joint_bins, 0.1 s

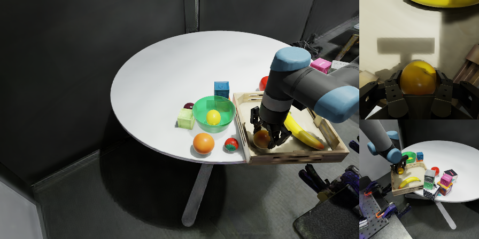R joints -177 -62 132 -161 -90 89, 425 156 38, 0 0 -100, -100 -6 0, 53. Camera 142 553 587, 65 -26 -71, -44 -89 -8

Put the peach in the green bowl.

128 128 128 128 128 128 39
